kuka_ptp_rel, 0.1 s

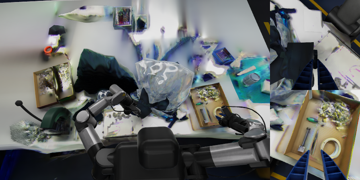R joints 3 -122 59 -94 -29 -31 -39, 261 -574 173, 49 11 -87, 44 -89 14, 27. L joints -65 46 -57 -87 -78 -82 -6, 316 48 149, -36 -40 -85, -74 67 0, 9. Camera 57 50 1328, 36 -1 -93, -5 -100 -1

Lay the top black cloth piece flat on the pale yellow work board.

R: GRIP(27.1)
L: PTP_REL {A1 0.92, A2 1.22, A3 -0.55, A4 0.23, A5 0.19, A6 -2.19, A7 6.13}
L: GRIP(0.0)
